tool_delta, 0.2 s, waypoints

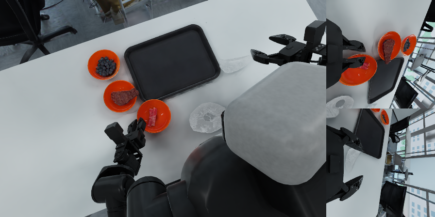R 378 690 393, -46 59 66, 82 1 57, 92. L -117 838 101, 3 73 69, 88 -34 32, 17. Camera 884, -1 98 18, 100 1 0

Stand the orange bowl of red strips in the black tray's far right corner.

L500500503500501500483
